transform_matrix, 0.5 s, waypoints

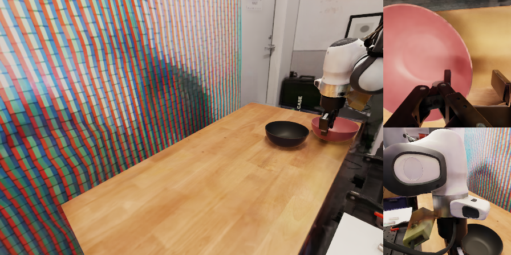R 371 -173 68, 0 -20 -98, -1 98 -20, 52. Camera 184 680 460, 70 -56 -43, -65 -75 -8
matrix: -1.000 -0.006 -0.002 0.371 -0.005 0.980 -0.199 -0.173 0.003 -0.199 -0.980 0.068; gripper: 0.052

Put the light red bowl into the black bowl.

matrix: -1.000 0.000 0.000 0.372 0.000 0.979 -0.203 -0.174 0.000 -0.203 -0.979 0.067; gripper: 0.000
